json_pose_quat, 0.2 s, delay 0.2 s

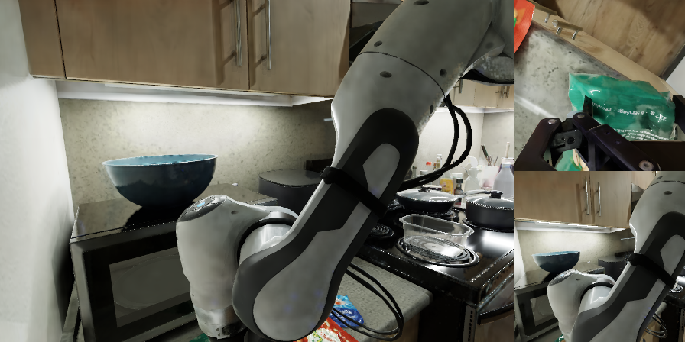R 467 318 35, -2 -17 -99, -44 89 -14, 76. Camera 167 500 468, 81 -57 -15, -58 -81 -3
{"arm": {"position": [0.467, 0.318, 0.035], "rotation": [0.029, 0.222, -0.971, 0.079], "gripper": 0.076}}

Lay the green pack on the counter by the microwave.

{"arm": {"position": [0.475, 0.317, 0.029], "rotation": [0.018, 0.220, -0.971, 0.092], "gripper": 0.036}}
